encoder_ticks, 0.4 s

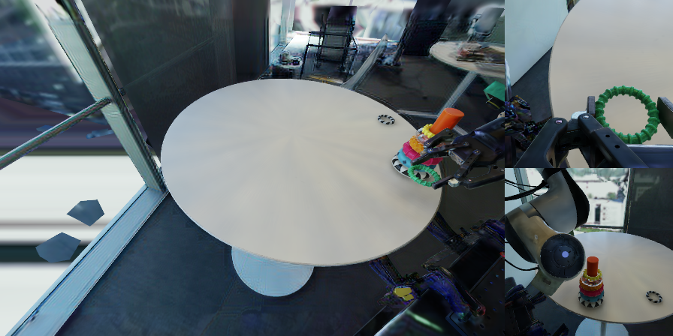R joints -18 -2 -11 -158 65 119 29, 360 1 114, 27 76 -59, 94 -34 0, 63. Camera 279 494 462, 60 -34 -72, -50 -87 0
1841,2020,1924,246,2791,3406,2381,63

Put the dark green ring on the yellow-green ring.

1782,1905,1867,354,2622,3245,2557,52
